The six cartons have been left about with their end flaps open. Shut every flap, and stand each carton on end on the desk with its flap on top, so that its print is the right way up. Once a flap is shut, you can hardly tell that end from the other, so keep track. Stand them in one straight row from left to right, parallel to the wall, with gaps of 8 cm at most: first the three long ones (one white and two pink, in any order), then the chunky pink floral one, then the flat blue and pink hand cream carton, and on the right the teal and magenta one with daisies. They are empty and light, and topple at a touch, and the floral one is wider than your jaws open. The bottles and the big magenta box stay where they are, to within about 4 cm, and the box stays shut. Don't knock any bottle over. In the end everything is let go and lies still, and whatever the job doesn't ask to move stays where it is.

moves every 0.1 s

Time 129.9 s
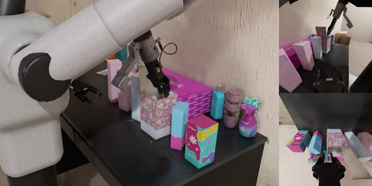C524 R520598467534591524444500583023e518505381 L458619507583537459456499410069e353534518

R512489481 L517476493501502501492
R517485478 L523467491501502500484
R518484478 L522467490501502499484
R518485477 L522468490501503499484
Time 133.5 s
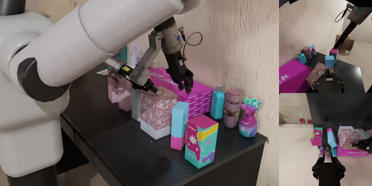C524 R534586447535591524444500583023e515501355 L515597472582541460456500410000e383576522

L492495504
L493495502
L494495502
L495496502
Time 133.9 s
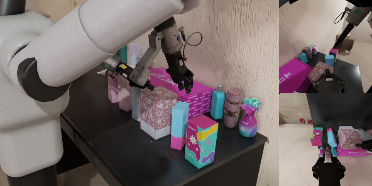C524 R534586447535591524444500583023e515501355 L512595474582541460456501410000e380574522

L495496502
L494496501
L495496500
L498498499
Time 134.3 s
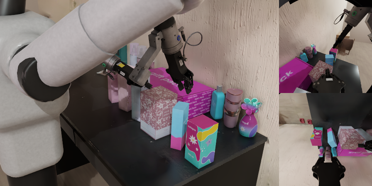C524 R534586447535591524444500583023e515501355 L511594474582541461456501410000e378572523

hold
hold
hold
R500500500500500500540 L500484499
R500500500500500500540 L500471499
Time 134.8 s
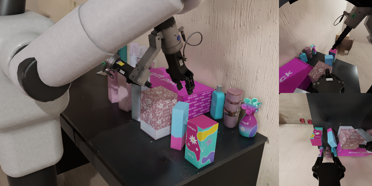C524 R534586447535591524444500583045e515501355 L510591474582541460456499410000e379572523

R500500500500500500535 L501466501
R500500500500500500516 L501479501
R500500500500500500506 L501483501501500499540
L500484501500500500540
